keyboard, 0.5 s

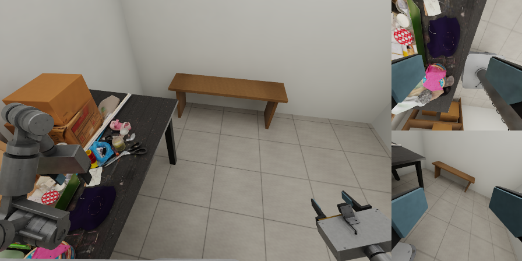R 408 554 251, 0 35 94, 94 -32 12, 82. L -408 557 330, 1 100 -1, 100 -1 2, 82. Base. Camera 859, 0 70 71, 100 0 0

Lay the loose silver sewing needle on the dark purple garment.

B 24 -5 -2.8
